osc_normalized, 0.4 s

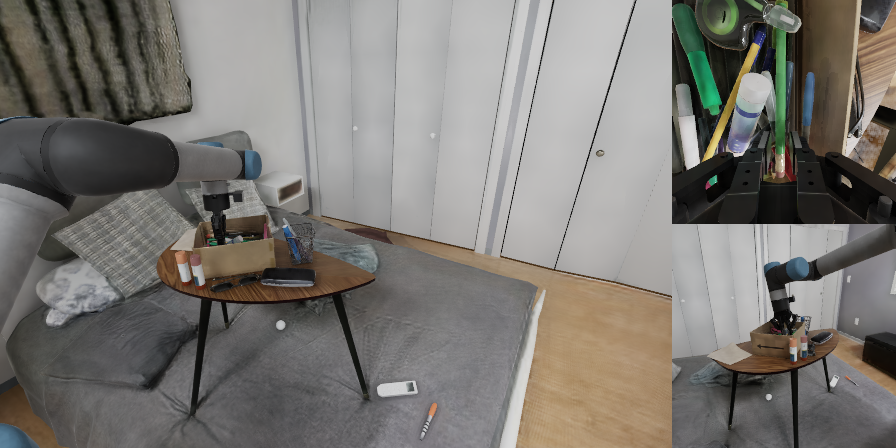R 739 95 87, -20 -5 -98, -92 -34 21, 18. Camera -145 -395 572, 90 14 -41, 14 -99 -2

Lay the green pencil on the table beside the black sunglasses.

[0.003, 0.000, -0.002, 0.000, 0.000, 0.000, 0.57]
